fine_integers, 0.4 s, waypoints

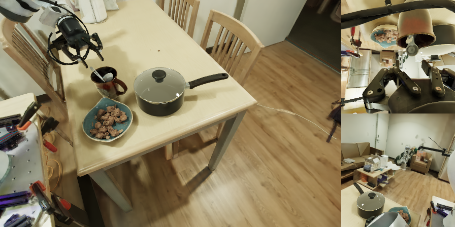R 395 226 173, 18 -83 -52, 98 20 1, 59. Camera 356 -416 584, 31 54 -78, 87 -49 0
39493,22620,17290,14068,17220,-7787,5937

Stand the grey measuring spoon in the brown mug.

39432,23252,17966,14048,17268,-7943,5948
